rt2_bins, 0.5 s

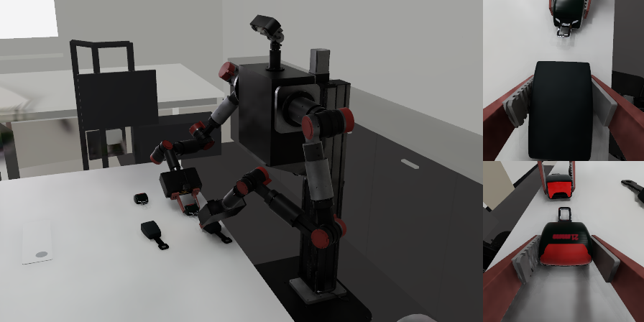R 351 -60 22, -8 81 -58, 100 9 0, 50. L 326 84 21, 17 -69 -71, -97 -25 0, 50. Base. Camera 829 1665 855, -35 -87 -34, -93 37 0

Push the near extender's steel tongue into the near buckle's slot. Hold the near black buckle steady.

0 130 154 126 130 128 150 220 128 128 128 128 128 126 226 128 128 128
